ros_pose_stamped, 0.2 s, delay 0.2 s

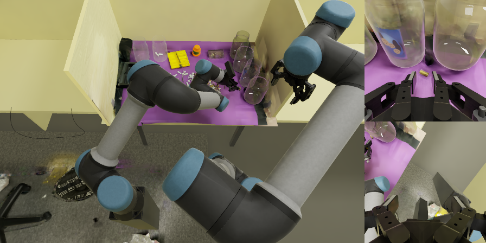R 301 -334 425, -3 1 -100, -85 -52 2, 85. L 639 -294 45, 13 -74 -66, -98 -18 0, 27. Camera -152 11 1017, 49 0 -87, 1 -100 1
right_pose: {position: {x: 0.3008, y: -0.3340, z: 0.4253}, orientation: {x: 0.872, y: -0.488, z: -0.017, w: 0.001}}
right_gripper: {position: 0.0849}
left_pose: {position: {x: 0.6385, y: -0.2937, z: 0.0454}, orientation: {x: 0.699, y: -0.584, z: 0.316, w: 0.264}}
left_gripper: {position: 0.0269}

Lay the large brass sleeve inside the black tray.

right_pose: {position: {x: 0.3008, y: -0.3340, z: 0.4254}, orientation: {x: 0.872, y: -0.488, z: -0.017, w: 0.001}}
left_pose: {position: {x: 0.6392, y: -0.3004, z: 0.0396}, orientation: {x: 0.700, y: -0.583, z: 0.316, w: 0.263}}
left_gripper: {position: 0.0264}
